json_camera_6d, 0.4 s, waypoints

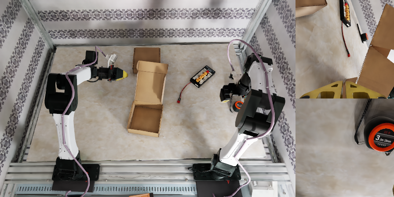R 402 8 964, -1 55 84, 100 -2 3, 92. L -111 -116 1053, 97 7 25, 25 -10 -96, 0. Camera 966, -2 -50 -87
{"right": {"position": [0.402, 0.008, 0.964], "rotation": [-0.034, -0.835, 0.549, 0.999, -0.023, 0.028], "gripper": 0.092}, "left": {"position": [-0.111, -0.116, 1.053], "rotation": [0.038, -0.993, 0.114, 0.253, -0.101, -0.962], "gripper": 0.000}}

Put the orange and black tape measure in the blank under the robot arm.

{"right": {"position": [0.447, -0.003, 0.974], "rotation": [0.227, -0.840, 0.493, 0.974, 0.189, -0.125], "gripper": 0.093}, "left": {"position": [-0.111, -0.116, 1.053], "rotation": [0.038, -0.993, 0.115, 0.252, -0.101, -0.962], "gripper": 0.000}}
